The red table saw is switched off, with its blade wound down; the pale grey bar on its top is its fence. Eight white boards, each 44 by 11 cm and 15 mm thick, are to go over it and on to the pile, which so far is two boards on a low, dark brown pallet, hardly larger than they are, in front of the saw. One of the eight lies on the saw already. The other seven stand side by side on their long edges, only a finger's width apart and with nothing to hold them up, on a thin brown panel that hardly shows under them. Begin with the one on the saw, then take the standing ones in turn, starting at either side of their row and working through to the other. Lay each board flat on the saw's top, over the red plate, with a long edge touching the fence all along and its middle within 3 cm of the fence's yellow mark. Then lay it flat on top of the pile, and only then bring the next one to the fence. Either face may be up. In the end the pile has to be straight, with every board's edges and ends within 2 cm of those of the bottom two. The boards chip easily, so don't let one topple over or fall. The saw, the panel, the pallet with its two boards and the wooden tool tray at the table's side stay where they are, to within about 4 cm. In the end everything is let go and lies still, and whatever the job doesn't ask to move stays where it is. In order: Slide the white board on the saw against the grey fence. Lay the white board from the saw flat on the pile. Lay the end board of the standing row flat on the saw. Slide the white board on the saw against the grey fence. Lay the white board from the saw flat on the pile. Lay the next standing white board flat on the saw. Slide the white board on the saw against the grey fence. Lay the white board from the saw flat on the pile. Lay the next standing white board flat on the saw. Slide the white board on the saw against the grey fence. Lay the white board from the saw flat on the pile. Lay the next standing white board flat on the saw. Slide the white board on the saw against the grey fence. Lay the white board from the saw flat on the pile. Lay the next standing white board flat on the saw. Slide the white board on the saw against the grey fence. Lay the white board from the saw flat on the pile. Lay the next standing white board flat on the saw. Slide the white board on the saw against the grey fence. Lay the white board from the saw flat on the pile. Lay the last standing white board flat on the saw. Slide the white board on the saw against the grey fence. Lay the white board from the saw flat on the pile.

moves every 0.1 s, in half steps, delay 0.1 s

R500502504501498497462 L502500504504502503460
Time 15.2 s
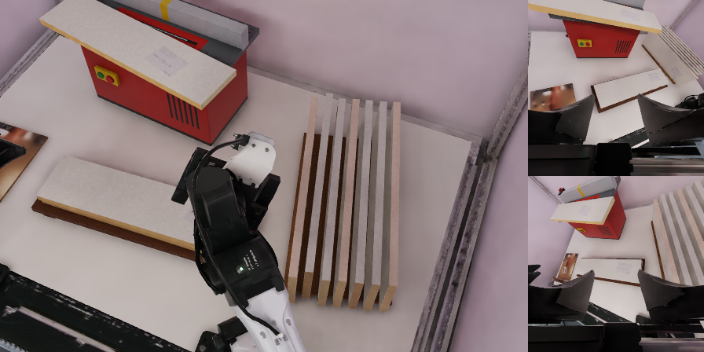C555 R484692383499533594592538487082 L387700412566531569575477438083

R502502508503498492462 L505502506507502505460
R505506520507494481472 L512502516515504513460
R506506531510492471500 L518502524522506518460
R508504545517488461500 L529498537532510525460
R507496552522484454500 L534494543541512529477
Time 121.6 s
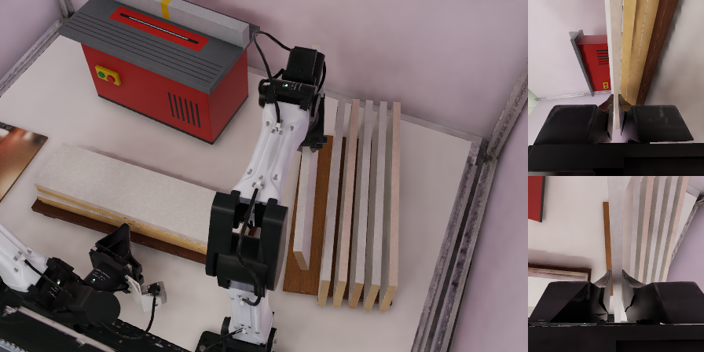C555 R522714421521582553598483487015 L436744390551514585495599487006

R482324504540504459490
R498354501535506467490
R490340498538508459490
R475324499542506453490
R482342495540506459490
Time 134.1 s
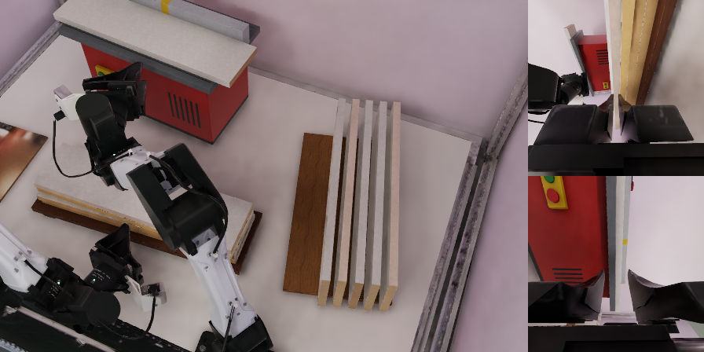C555 R438705457494503600499400503049 L436744390551514585495599487006

R565486446505474502509 L495478504
R540492463504478500500 L497478504
R535494466504476500500 L497458508500504496500
R535500466502472499500 L494438516498506492500
R554510456501470497500 L489424523498508492500
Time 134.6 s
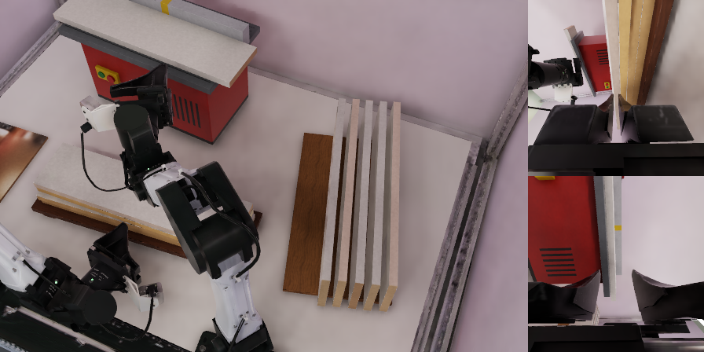C555 R451703449484501599500400501058 L434743391552514584491599489006

R543502466501478497500 L496434515497508490500
R539496470504476498500 L495430527498508492506
R535502472502472499500 L490430538502510495506
R552516466498468496500 L480420552503514496505
R541514474498476496500 L488428539501510493500
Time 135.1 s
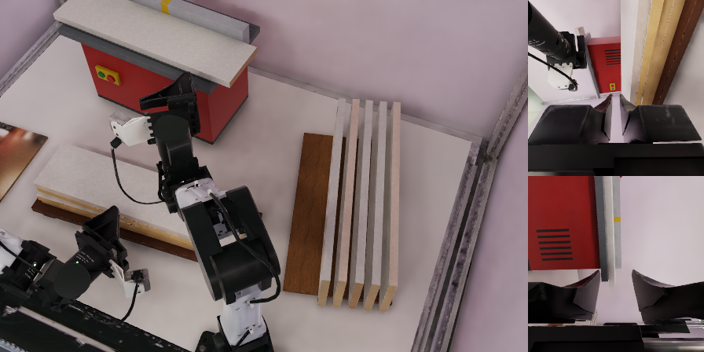C555 R464702444476500597501400500058 L431733395557513581492599489011

R535510481500474496500 L491428542500514491507
R531518485497472495500 L492436548504518494507
R549528486495468494500 L482438564505520497505
R560524500496474495500 L482430573505520493508
R544520512497472495500 L487428570505524491508
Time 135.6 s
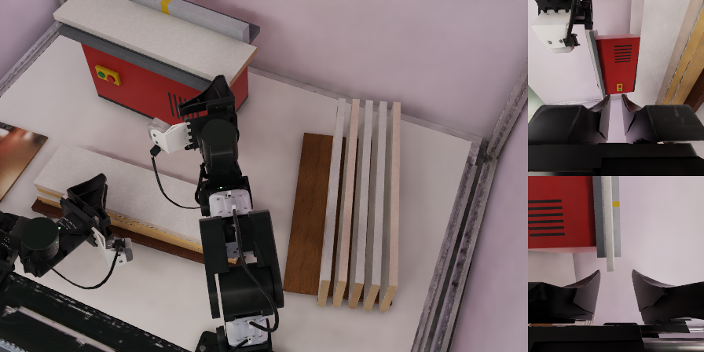C555 R482701442468499595501400499058 L426721407562511578494599491020

R526524521496470495500 L490436571505528493506
R503522521496474497500 L499456545507524497500
R495514531498480496500 L501466544507526501507
R488506539501484497500 L505472547508528503507
R491506551501486497500 L495470564508530503506
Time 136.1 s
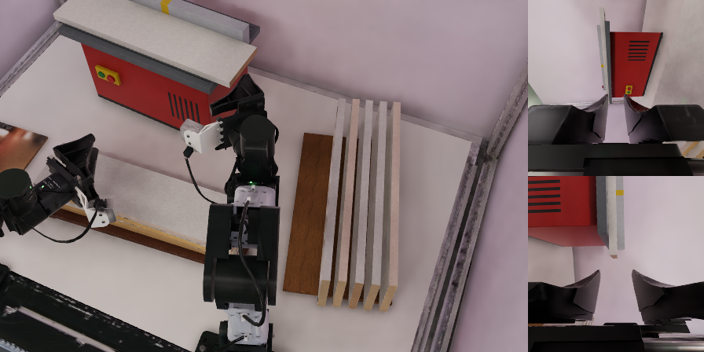C555 R489703446460501592500400501058 L423713419569507572497600492032

R490510540501490497500 L495470549506522499500
R488514535499492498500 L505470542506528499500
R480512532499494498500 L510476544507530501500
R474510539501494497500 L504472564509530500500
R477512531 L503466547509524496500
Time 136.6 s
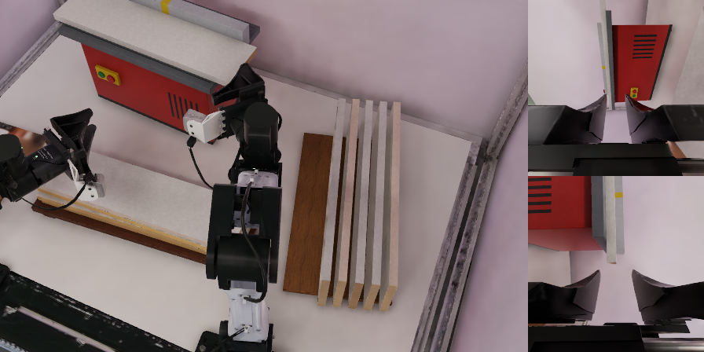C555 R489702453458500591500400500058 L417711435572508569496600493033

R475516526 L517458541510530493510
R469516524498494496500 L524454546510532493510
R465512528 L520448570512530492507
R468512526 L520438584514526489500
R474516519 L531430578517528485500
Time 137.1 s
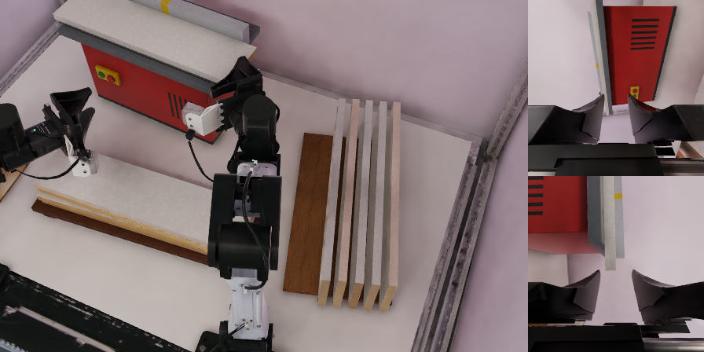C555 R487702457456499590500400499058 L415714449577512563492599490043

R476520516 L536430571519528484500
R480520514 L538432566521524483506
R482520513 L536432556522520485506
R483518510 L533434546522518485500
R485518510 L525434539521514488500
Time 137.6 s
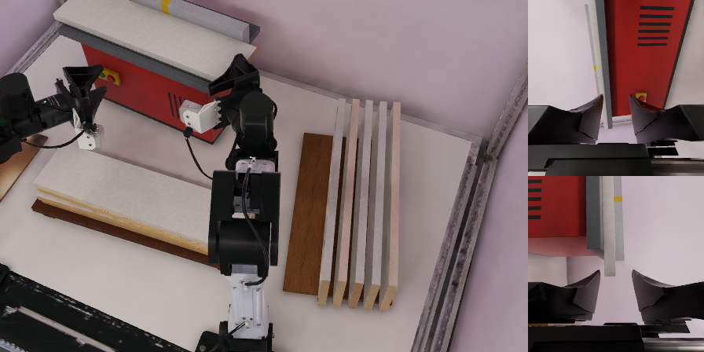C555 R486702458455499590500400499058 L420714461582511556493599490048

R485518510 L518434529521510488500
R483518510 L514438524519508489500
R486518509 L515442522519506489500
R491512504 L514448524517506490500
R498504501 L513448527517504490500
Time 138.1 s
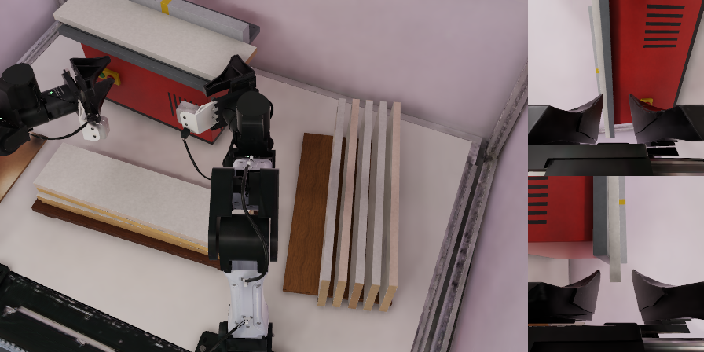C555 R484705459455501589499400501058 L423713466585509553495600492048

L510448526517504490500
L510444526518504491500
L509444524518504491500
L507444519518502491500
L504448513516502492500
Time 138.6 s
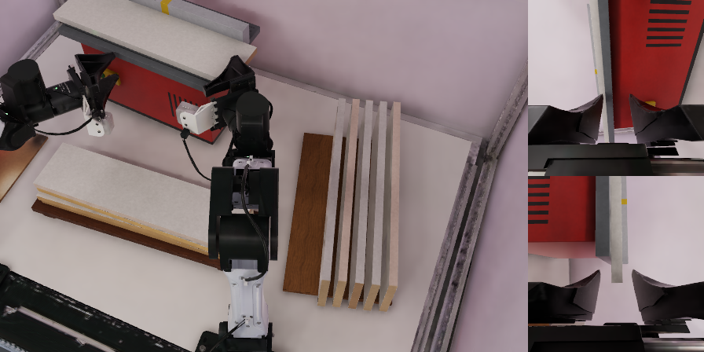C555 R484705459455501589499400501058 L424713469585508552495600492048

L503450512516502492500
L503450512515502490500
L503450510515502490500
L503448510515502490500
L502452508514502493500
L501464506511502495500
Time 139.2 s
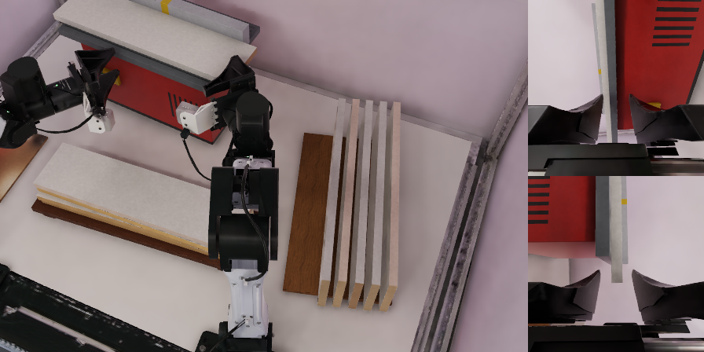C555 R484705459455501589499400501058 L425709470585503552498600497048

L501482502505502497500
L501496497
hold
hold
hold
